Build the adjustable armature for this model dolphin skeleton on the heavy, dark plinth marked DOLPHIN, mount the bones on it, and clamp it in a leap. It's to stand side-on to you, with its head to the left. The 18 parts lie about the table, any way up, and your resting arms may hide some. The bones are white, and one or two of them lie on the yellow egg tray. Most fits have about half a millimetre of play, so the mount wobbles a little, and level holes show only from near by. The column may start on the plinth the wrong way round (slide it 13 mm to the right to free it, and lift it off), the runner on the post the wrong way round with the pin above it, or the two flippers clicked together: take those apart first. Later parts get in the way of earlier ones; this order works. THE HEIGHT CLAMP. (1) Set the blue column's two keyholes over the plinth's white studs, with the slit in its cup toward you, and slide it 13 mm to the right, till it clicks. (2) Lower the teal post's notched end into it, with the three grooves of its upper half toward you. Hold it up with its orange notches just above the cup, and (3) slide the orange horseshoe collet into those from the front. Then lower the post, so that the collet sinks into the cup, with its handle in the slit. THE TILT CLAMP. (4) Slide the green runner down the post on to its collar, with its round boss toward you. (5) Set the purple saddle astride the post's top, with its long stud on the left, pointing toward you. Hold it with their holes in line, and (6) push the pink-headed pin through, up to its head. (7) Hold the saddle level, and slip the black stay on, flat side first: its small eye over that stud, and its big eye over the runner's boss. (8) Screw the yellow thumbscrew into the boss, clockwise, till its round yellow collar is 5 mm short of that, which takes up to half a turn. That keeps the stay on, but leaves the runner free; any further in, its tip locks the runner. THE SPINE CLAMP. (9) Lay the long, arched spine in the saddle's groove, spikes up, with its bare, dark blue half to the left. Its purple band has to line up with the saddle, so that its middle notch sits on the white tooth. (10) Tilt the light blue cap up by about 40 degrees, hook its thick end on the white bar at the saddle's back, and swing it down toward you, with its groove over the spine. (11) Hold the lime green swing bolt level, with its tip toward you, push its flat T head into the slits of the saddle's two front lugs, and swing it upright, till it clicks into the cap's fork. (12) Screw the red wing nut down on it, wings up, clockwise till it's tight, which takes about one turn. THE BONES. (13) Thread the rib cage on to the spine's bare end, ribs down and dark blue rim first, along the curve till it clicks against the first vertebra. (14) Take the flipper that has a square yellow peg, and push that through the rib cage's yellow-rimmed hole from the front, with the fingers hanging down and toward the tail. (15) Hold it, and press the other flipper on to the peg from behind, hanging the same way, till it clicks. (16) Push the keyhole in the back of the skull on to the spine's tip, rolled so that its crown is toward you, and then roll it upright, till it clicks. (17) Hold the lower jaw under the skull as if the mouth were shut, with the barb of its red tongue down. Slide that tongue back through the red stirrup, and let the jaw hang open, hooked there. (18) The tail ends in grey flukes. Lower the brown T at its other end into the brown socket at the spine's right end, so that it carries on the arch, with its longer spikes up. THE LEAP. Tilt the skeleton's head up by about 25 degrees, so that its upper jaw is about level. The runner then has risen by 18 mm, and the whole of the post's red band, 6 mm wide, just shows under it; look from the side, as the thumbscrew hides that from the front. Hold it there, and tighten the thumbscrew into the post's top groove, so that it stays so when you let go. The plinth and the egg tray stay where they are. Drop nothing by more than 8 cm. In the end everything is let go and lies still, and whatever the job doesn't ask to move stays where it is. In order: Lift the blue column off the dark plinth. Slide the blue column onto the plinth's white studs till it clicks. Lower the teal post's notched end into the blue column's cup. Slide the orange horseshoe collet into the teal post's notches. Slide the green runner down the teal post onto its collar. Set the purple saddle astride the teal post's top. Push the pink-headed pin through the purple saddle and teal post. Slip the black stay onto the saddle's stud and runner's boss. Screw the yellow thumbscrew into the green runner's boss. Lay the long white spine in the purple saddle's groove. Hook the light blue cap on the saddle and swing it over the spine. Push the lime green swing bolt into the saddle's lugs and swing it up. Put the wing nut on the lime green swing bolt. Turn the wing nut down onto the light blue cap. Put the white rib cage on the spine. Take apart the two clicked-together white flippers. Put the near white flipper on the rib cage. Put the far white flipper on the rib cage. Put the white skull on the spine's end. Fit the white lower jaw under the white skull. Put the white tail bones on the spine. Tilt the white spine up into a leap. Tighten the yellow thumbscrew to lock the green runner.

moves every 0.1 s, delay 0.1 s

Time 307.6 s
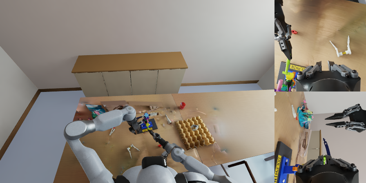C549 R519776378430503571502400506007e637751264 L496773363520598492413514454018e407671322

R505495532501501500493 L472500491500490495500
R504497517e493509504 L471500490500490495500
R502500505e496506498 L468499489500488495500
R501501501 L472499491500489495500
R501502501 L474499491500490495500e473522462
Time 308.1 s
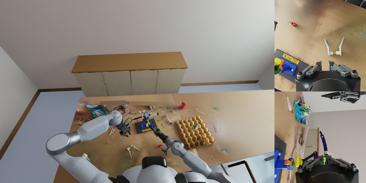C549 R521774387430502572502400504007e635755267 L480773360530595497426522437018e389677305

R501502501 L469499491500488494500e472526456
L473499491500489495500
L473500491500489495500
L470499490500488494500
L472500491500489495500
